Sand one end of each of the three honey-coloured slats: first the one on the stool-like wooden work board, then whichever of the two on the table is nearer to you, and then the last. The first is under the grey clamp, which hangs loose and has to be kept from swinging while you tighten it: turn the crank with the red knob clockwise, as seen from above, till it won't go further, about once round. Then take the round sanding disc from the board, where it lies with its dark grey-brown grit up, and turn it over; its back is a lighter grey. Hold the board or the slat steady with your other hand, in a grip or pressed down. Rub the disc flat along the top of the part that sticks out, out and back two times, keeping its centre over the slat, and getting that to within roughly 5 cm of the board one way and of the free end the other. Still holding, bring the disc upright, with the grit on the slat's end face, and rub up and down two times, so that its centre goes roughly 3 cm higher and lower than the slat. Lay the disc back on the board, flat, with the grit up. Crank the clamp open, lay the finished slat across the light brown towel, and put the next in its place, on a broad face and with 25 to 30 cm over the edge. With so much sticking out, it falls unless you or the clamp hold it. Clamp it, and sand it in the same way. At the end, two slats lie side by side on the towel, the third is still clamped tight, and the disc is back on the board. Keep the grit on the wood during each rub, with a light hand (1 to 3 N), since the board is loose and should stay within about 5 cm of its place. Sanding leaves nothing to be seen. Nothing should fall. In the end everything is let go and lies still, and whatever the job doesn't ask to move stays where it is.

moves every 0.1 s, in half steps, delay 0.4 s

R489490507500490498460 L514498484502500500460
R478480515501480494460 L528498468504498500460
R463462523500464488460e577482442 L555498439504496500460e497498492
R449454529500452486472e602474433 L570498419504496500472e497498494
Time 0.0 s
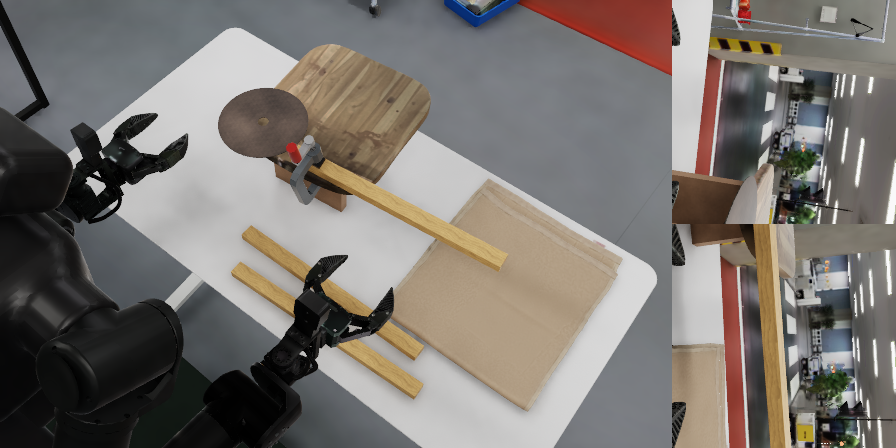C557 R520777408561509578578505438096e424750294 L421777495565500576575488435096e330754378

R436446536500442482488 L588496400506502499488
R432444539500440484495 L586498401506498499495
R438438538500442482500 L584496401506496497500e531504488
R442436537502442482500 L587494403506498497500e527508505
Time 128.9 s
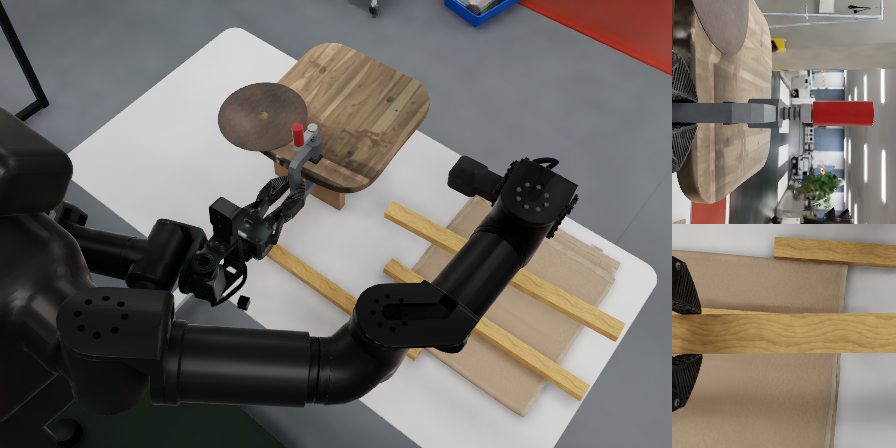C557 R570771399494600507556497583030e514695333 L484765446555507583583500445014e364757413

R468624474
R477620493
R484592502
R492566499
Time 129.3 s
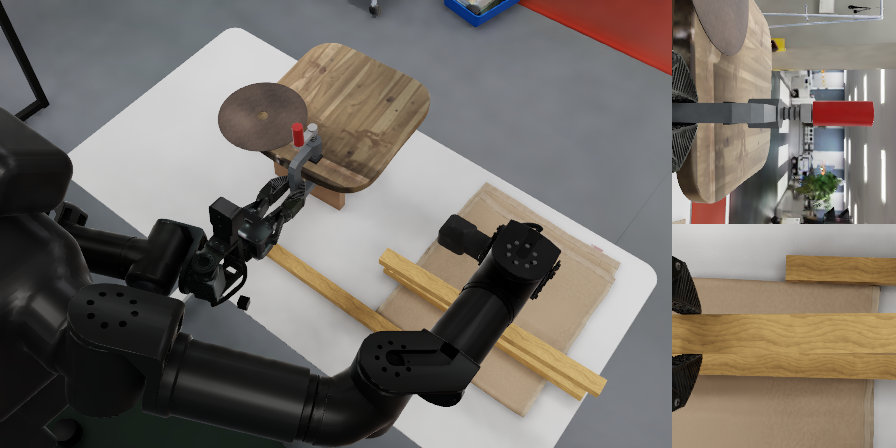C557 R565792385494600507559498581030e513701322 L484765446555507583583500445014e364757413

R500532498
R498512500
R496508499
R496508499
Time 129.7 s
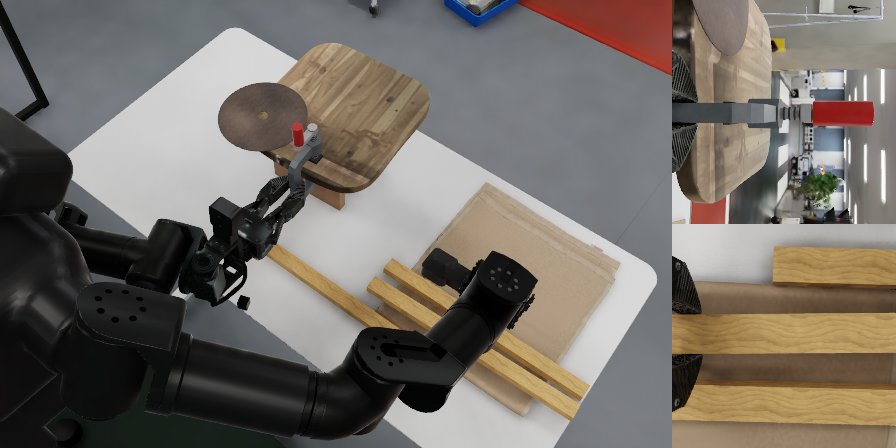C557 R561813384493600505559500581030e510710326 L484765446555507583583500445014e364757413

R496508499
R496508499
R496508499
R496508499
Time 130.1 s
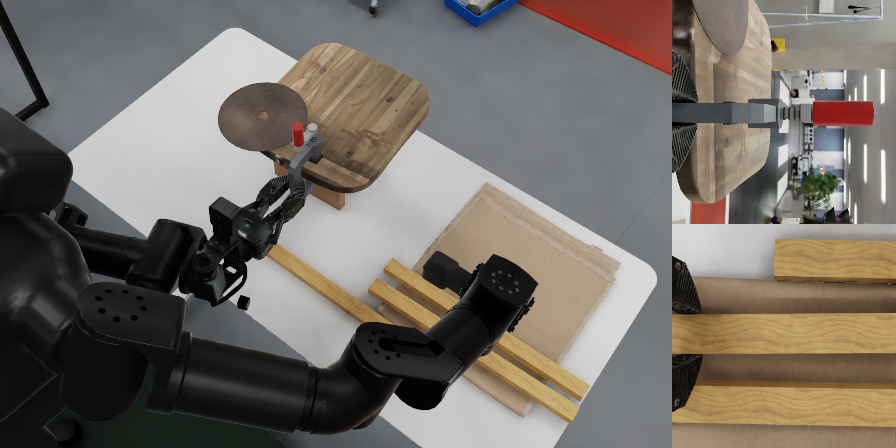C557 R562815384493600506560500580030e510711328 L484765446555507583583500445014e364757413

R496508499
R496508499
R496508499
R496508499
R496508499
R496506499500500500521
R496506499500500500521
R496504499500500500519
R498500498498500500508
R500476500
R500454502
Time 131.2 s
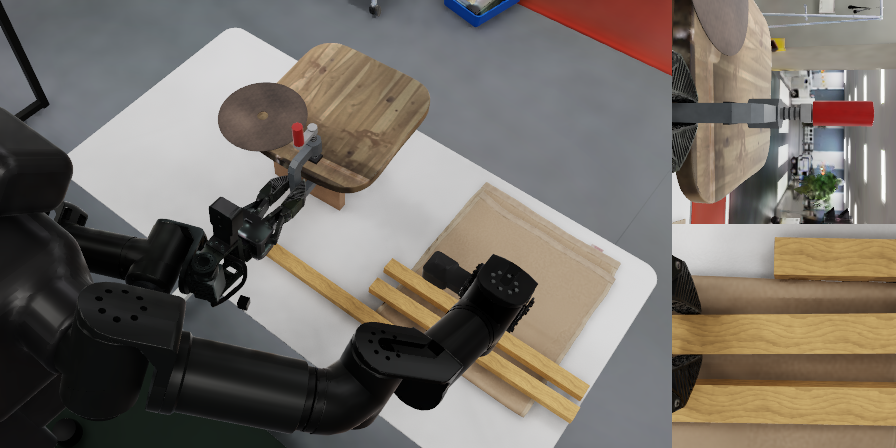C557 R562815384493600506560499580036e510711328 L484765446555507583583500445014e364757413

R483424512506500503500
R461408525509500509500
R425438542514500516500
R394476558521500522500
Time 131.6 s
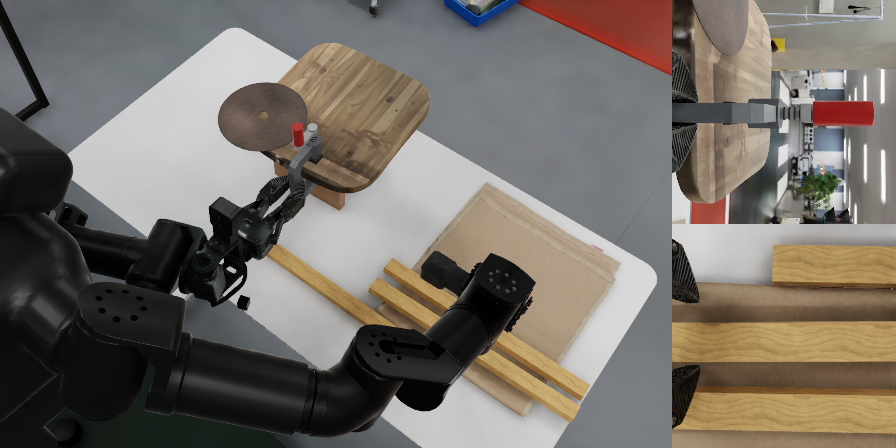C557 R561813383493600504560501580050e510710326 L484765446555507583583500445014e364757413

R380498553519500524500
R381498551517500524500
R384498553519500522500
R385498551519500522500
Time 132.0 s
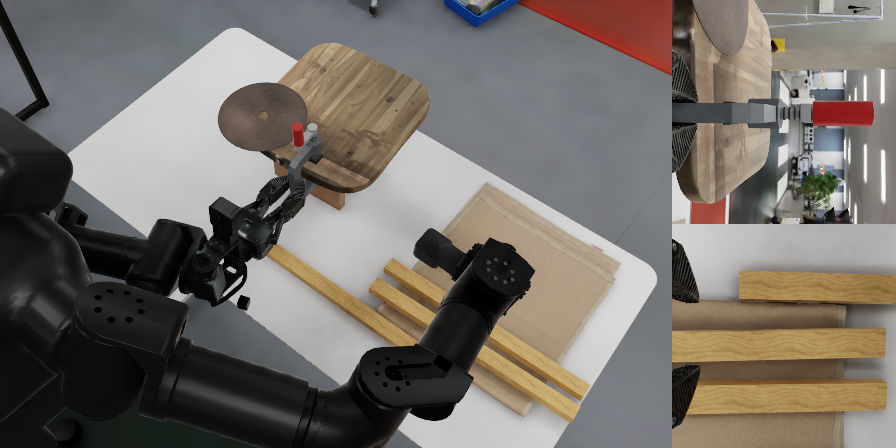C557 R550800389485598512561500579050e512704317 L484765446555507583583500445014e364757413

R383498549517500524500
R383500551517500524500e487532492
R390516556514500518500e485542506
R397530559512500513500
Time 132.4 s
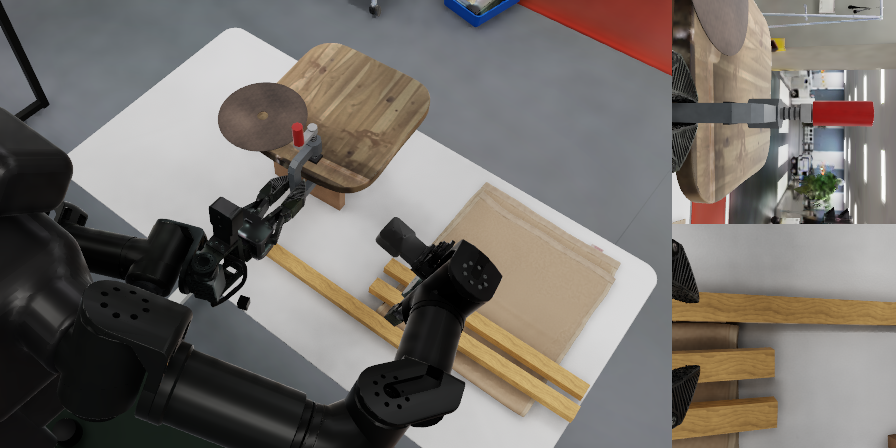C557 R529800398471593523561499579050e511706313 L484765446555507583583500445014e364757413

R423532548505500507500
R448530535
R476516517
R491506505
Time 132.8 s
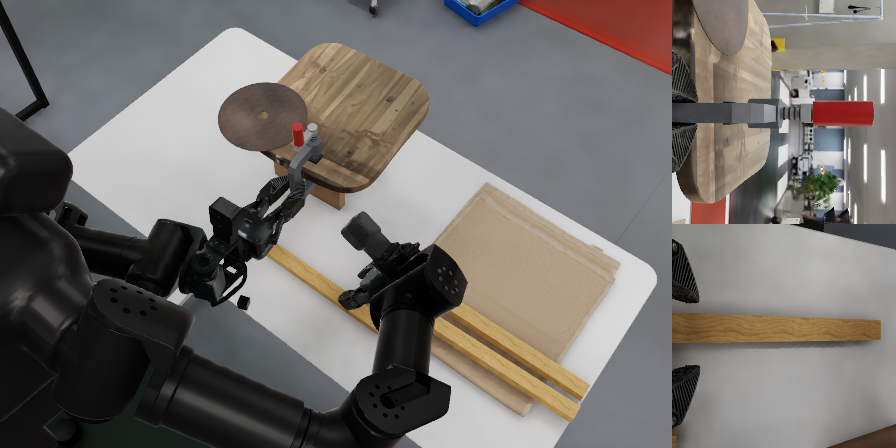C557 R504803410457583535562499578050e508712313 L484765446555507583583500445014e364757413

hold
hold
hold
hold
